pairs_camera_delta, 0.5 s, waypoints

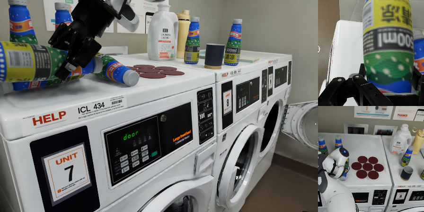R -223 -77 454, -57 82 -5, -69 -45 57, 62. Camera 145, 5 -94 -33

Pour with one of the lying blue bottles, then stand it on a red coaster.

position x=+2 y=-2 z=-1 rotation rx=-0.5 ry=+1.0 rz=-1.6 grip=-40
